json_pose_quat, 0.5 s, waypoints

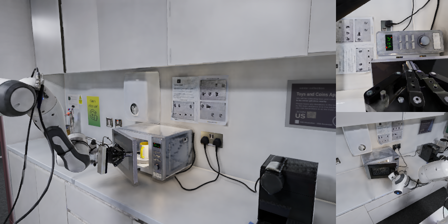R 675 50 181, 89 -44 -10, -8 6 -100, 1. Camera -96 -770 551, 80 59 -13, 59 -81 -1
{"arm": {"position": [0.675, 0.050, 0.181], "rotation": [0.358, -0.384, 0.633, -0.569], "gripper": 0.001}}

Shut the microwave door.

{"arm": {"position": [0.768, 0.027, 0.168], "rotation": [0.351, -0.381, 0.630, -0.578]}}
